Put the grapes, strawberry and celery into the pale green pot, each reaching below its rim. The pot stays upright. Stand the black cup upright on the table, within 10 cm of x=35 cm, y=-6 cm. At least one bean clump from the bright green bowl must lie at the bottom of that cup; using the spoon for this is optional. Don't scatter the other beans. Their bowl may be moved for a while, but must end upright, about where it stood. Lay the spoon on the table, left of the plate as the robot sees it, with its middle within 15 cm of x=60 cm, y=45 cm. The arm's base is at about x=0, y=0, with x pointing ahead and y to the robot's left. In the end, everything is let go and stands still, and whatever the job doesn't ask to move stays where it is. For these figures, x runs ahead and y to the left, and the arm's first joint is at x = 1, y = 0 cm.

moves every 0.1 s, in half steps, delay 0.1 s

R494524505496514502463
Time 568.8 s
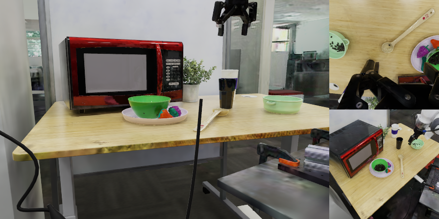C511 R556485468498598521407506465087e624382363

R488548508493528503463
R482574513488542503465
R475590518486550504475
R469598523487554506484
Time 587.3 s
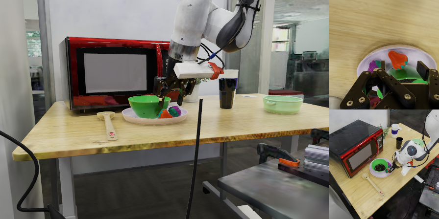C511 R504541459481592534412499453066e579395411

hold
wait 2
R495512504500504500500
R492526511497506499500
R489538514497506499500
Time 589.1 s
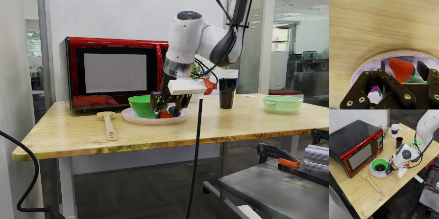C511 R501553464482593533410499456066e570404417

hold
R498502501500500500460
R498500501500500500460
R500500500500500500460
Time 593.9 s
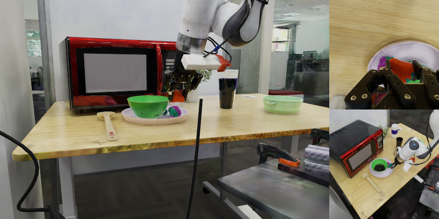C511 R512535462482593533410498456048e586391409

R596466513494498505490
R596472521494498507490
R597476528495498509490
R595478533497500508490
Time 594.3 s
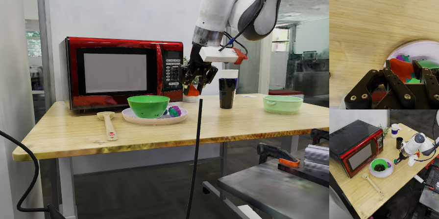C511 R525531466482593531410497456048e595387407

R590480533497500508490
R589480534497498508490
R586482533499498507490
R587482535499498507490
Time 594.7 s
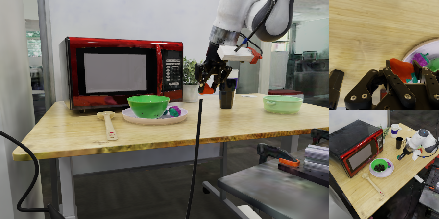C511 R539530474480594529410495456048e600386409

R586480533501498506490
R584480534501498506490
R583480532501498506490
R582478534
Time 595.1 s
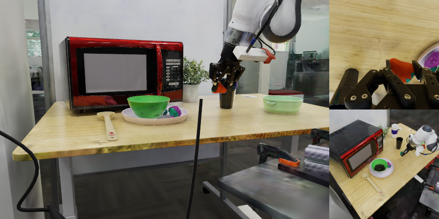C511 R551530481479593529411494456048e605386410

R583480536
R585480540e600498506
R587484541e607502507
R593488547498498501490e610506508
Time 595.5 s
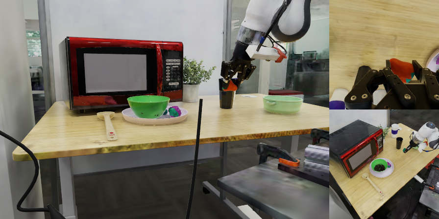C511 R562529487478593531410493456048e614386412

R600488559e614510509
R605484570501498502490e616514508
R607484574e613518505
R600488568504498503490
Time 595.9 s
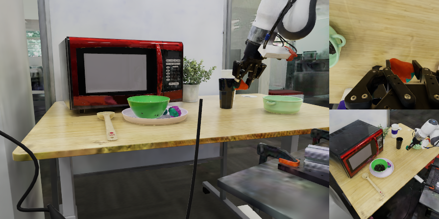C511 R576528493480593530410495456048e625386413

R582494559
R570498551500496500490e584526509
R565498549
R567496553501498497490
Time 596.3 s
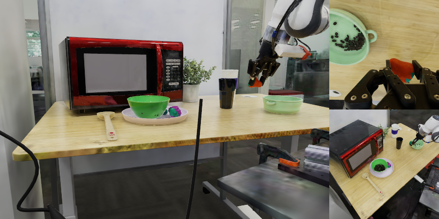C511 R591527502481593531410496456047e638389413

R571496553
R573498552501498497490
R575502553
R575506553
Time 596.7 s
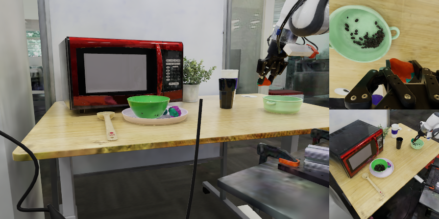C511 R603526509483593532410498456047e646392413

R574514554
R575522553500496500490
R562548544
R550572536
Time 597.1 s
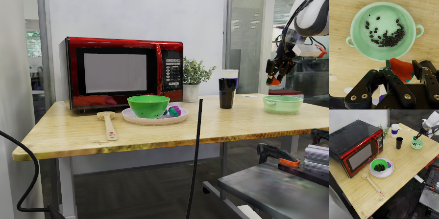C511 R615527517484593532410499456047e655396414

R533588529
R515576522
R499566521
R492556517
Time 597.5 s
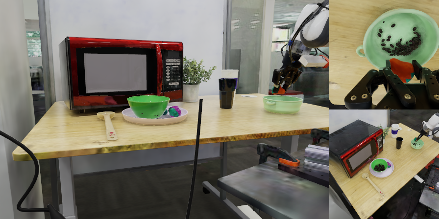C511 R622537519483594530411499454047e660403420

R493550514
R494544511
R493538510
R495526509e479510530
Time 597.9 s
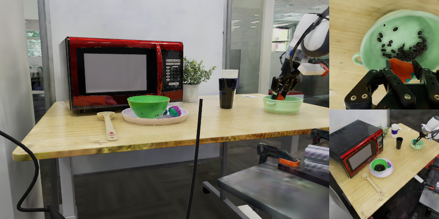C511 R621544520483594530411499454047e661408425

R494522507e480506527
R494520507
R496520506
R495520504
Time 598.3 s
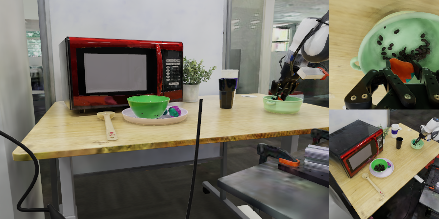C511 R621548521483594530411499454047e659409428

R495516504
R495512504
R495510504
R495508504
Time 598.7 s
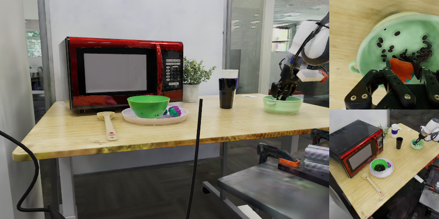C511 R621550521483594530411499454047e659410430

R495508504
R495506504
R495506503
R495504503504502503514
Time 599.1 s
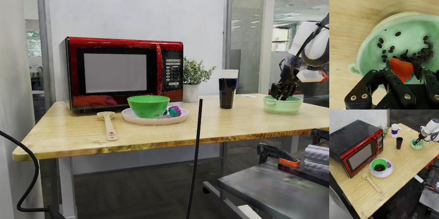C511 R621550521483594530411499454047e658410430

R495504503504502503514
R495504503503500501514
R496502502500500500510
hold
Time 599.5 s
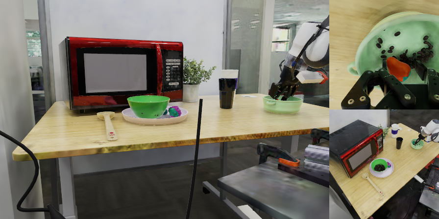C511 R621551521482593531411499454061e658411431

hold
hold
hold
hold
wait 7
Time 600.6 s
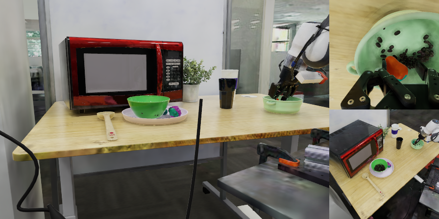C511 R621551521483593531411499454062e658411431

R504474494
R507446490
R507416481495512503500
R508394470488526503500
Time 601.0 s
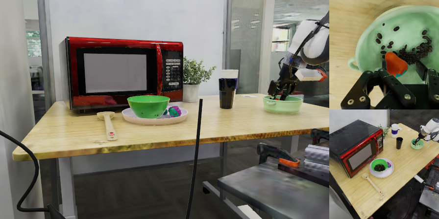C511 R620547523482593531410497456062e659409428

R497396455483536501500
R484404446479540499500
R459428440476544496525
R443448438474548497525
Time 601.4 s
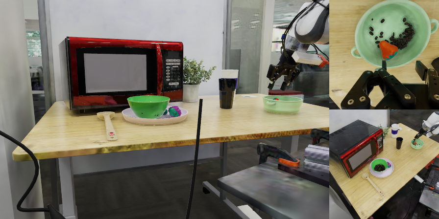C511 R618532521480594527405488473063e659402419

R432468444476546496523
R430482449480544494514
R431492455482542495505e398454499
R427498461482542495500
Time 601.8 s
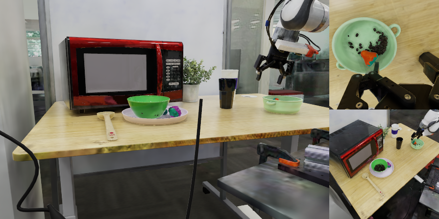C511 R605527514482597519402483495087e650395416

R427496466484542494500
R428496469484540494500
R432496472486540493500
R433496474486540493500
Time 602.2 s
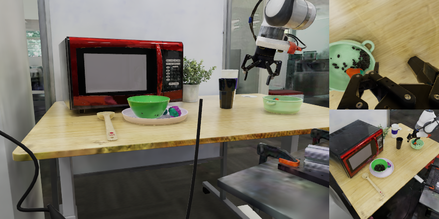C511 R590527508482598512403480516087e641392418

R432496477486542493500
R431496479485542496500
R428494483485542496500
R429494485488542497500e436490505
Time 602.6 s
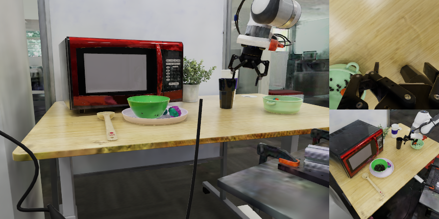C511 R577528503482598506408482536087e634392421

R427494485488540497500e437492507
R427494485488540497500
R425492486487540495500
R425492486485542496500
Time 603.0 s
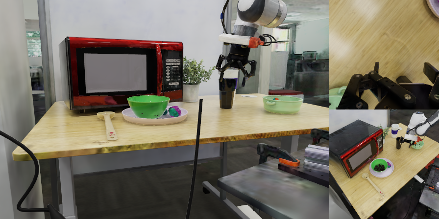C511 R563528499481598500417484554087e629392423

R423492487486542498500
R421494486487542500500
R419496487485540500500
R416500486483540501500
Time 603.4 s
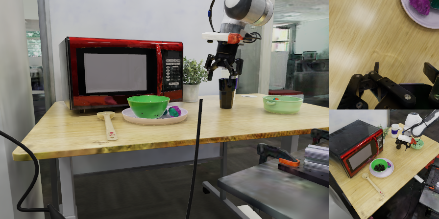C511 R550527495480598496430488570087e623392425

R414502485484540503500
R410506487482542504500e457516527
R411510484482542504500
R410514487482542504500
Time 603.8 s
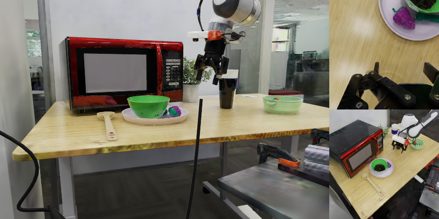C511 R537527491476597492444493583087e618394428

R412524486482544504500
R415532489482546504500
R439530497486534504500
R449538504493522503500
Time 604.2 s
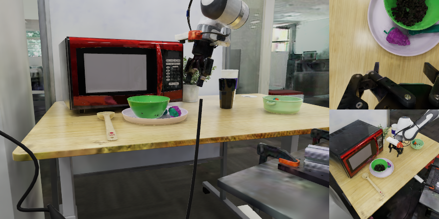C511 R524529486473595487462501592087e613397432

R460544510499514503500
R463546511503510501500
R467544509504506500500
R471538509
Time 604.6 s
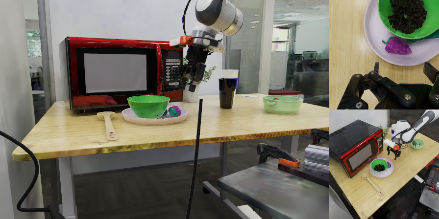C511 R518534484470594486468504595087e610401436

R480528514505504497500
R486524518505504497500
R489524518506504499500
R491524518506502499500
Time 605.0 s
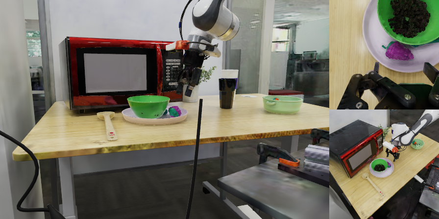C511 R515537483470594485468505595087e608403438

R490526516506502499500
R490528516506502499500
R490524516506502499500
R492520517506502499500
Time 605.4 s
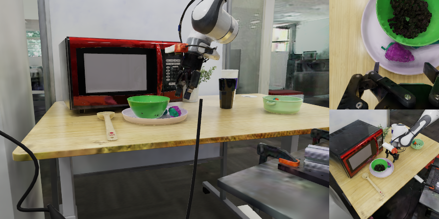C511 R514540483470594485468505595087e607405440

R495514518506504499500
R498510519507504497500
R500508518507504497500
R500506518507502497500
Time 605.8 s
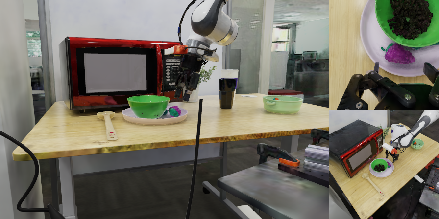C511 R514541483470594485468505595087e607406441

R498504514505502497500
R500502509
R500502504
hold
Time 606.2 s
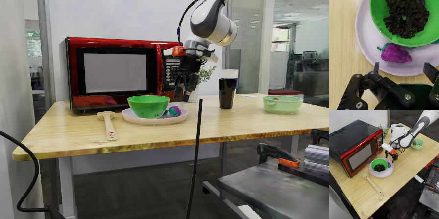C511 R513542485471595488469503595087e605406441

hold
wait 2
R495512494500502500500
R489526490502504499500
R485538487
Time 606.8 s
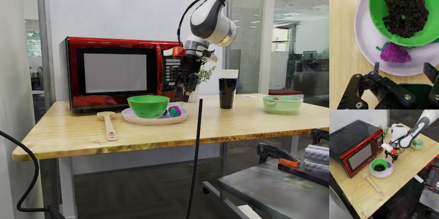C511 R513543485471595488470502595087e604407441

R482546484
R482548486
R485546492
R488534497
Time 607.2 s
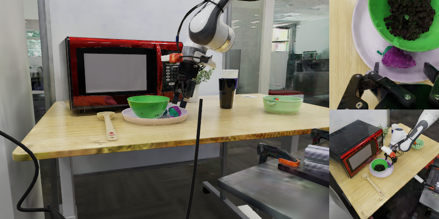C511 R511548483472595490471502596087e601409442

R489530501
R487526501
R489524501
R489520501
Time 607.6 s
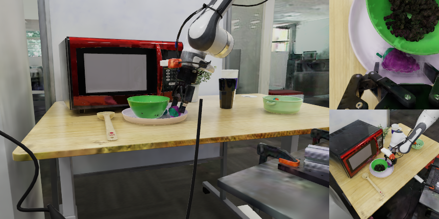C511 R510552483472595490471502596087e599412444

R491516500
R493512499
R494508501
R496508500
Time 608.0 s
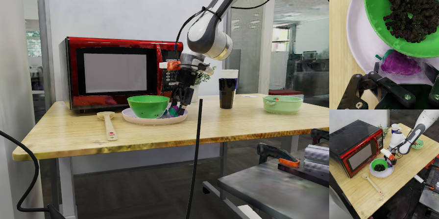C511 R510554483472595490471502596087e599413445

R496506500
R496506500498502501460
R496506500498500501460
R497504499500500500460
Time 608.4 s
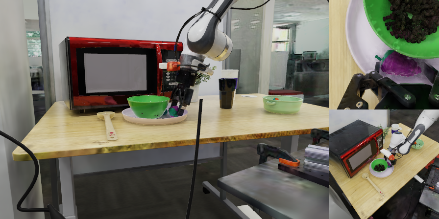C511 R509554483471595489471502596080e598413445

R497502499500500500460
R499504498500500500460
R501504497500500500460
hold
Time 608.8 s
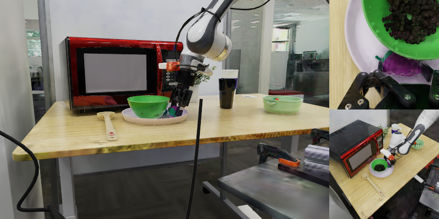C511 R509554483471595490471502596075e598414445

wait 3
R504496498
R504488498
R504488498
R504488498
R504488498
R504488498
R504488498
R504488498
R504488498
R504488498
R505490497
R507494497
R506496495
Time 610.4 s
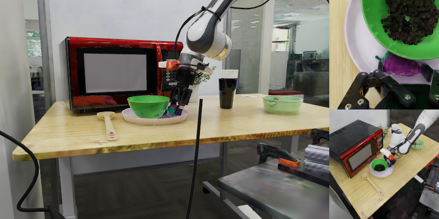C511 R508553483471595490471501596075e599413445

R506500495
R503500496
hold
hold
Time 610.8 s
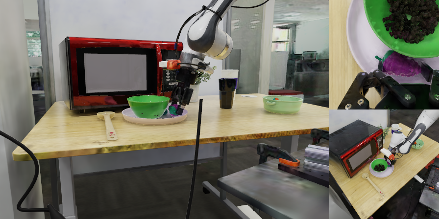C511 R509553483471595490471501596075e599413444

hold
hold
hold
R506476504
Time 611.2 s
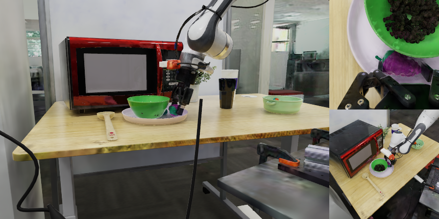C511 R509553483471595490471502596075e599412444

R516452506
R529424511500488500490
R543404513502476499490
R565402516504462500490
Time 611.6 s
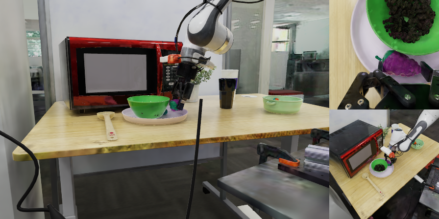C511 R511547483471595488470503595075e602409442

R580408520506452499490
R593432519506450499490
R595452520506450499490
R595470520504454500490
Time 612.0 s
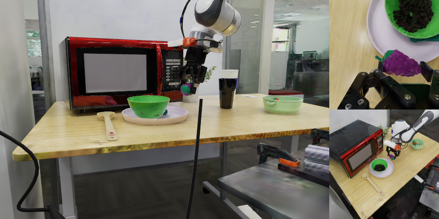C511 R522533487475596484450502587075e612402437

R593480520505456502490e536478477
R592486523505456502490e530482479
R593490525505458502490
R591490526505458502490
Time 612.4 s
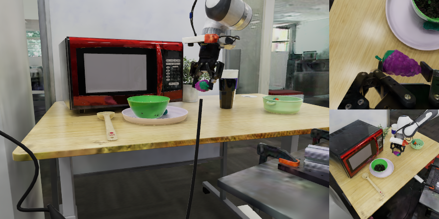C511 R536531489480596480433501574075e618399434

R592490528505458502490
R593490529507458501490
R596492530507458501490
R597492532508456498490
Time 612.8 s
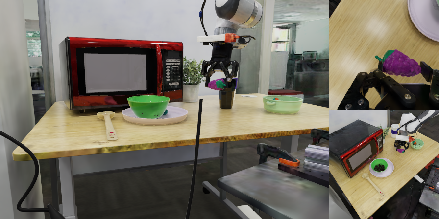C511 R550530492483596477420500560075e623397432

R597494532508456498490
R597494532508456498490
R596492535509456500490e516492486
R597492537509456500490e516492486
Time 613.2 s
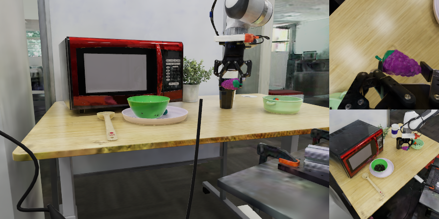C511 R565529495488596475410500543075e627397430

R600492539508456498490
R603492540510456498490
R604494542508456498490
R604494544508456498490
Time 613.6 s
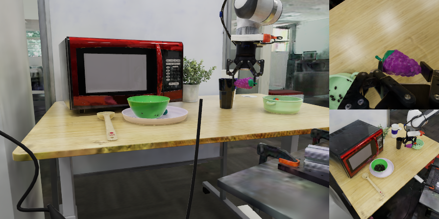C511 R578529498492596475403499524075e630396428

R604494544508456498490
R603494547508456498490
R603494547508456498490
R603494547507456497490e512500497
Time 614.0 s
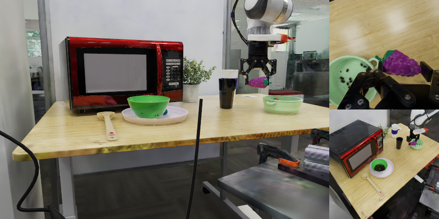C511 R593528501497597475400498504075e634395427

R603494547507456497490e510500498
R603496547507454497490
R603494547508454498490
R603506545508450498490
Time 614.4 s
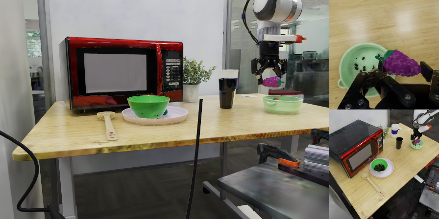C511 R607528505503597477401499484075e636395426

R604516544508448498490
R587544541508458498490
R565570540506472499490
R541584541508482503490
